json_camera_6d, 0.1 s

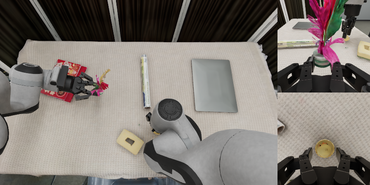R 85 165 795, -1 36 93, 71 66 -25, 52. L -192 -14 794, 94 19 29, -8 93 -37, 30. Camera 846, 1 -36 -93
{"right": {"position": [0.085, 0.165, 0.795], "rotation": [0.704, -0.660, 0.262, 0.711, 0.659, -0.247], "gripper": 0.052}, "left": {"position": [-0.192, -0.014, 0.794], "rotation": [0.343, -0.326, -0.881, -0.075, 0.925, -0.372], "gripper": 0.030}}

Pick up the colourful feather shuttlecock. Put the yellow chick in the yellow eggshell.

{"right": {"position": [0.090, 0.164, 0.754], "rotation": [0.703, -0.661, 0.262, 0.711, 0.659, -0.245], "gripper": 0.052}, "left": {"position": [-0.174, -0.044, 0.801], "rotation": [0.138, -0.335, -0.932, -0.158, 0.921, -0.355], "gripper": 0.000}}
